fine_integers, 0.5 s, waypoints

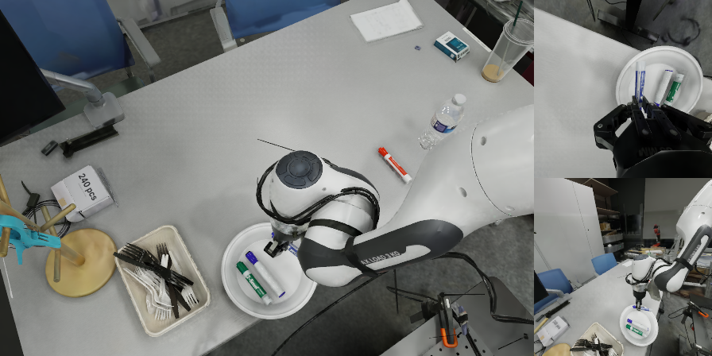R 499 88 69, 0 2 -100, -32 95 1, 17. Camera 277 276 934, 40 -24 -89, -53 -85 0
49883,8833,6943,-5045,30969,241,1682

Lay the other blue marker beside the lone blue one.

49974,11626,6188,-2469,31322,21,0
